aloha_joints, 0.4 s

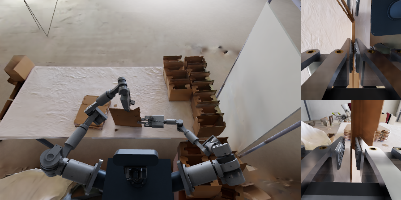R joints -70 91 67 -61 119 56 -109, 442 46 122, 7 99 -11, 100 -7 0, 16. L joints 6 97 -61 -73 -61 125 18, 452 116 281, 0 -1 -100, -100 8 0, 3. Camera -155 -49 1306, 56 1 -83, 1 -100 0
[0.110, 1.687, -1.065, -1.277, -1.063, 2.183, 0.315, 0.04, -1.214, 1.595, 1.176, -1.069, 2.077, 0.970, -1.906, 0.20]

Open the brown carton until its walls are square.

[0.110, 1.687, -1.065, -1.277, -1.063, 2.183, 0.315, 0.00, -1.212, 1.599, 1.178, -1.056, 2.079, 0.975, -1.916, 0.00]
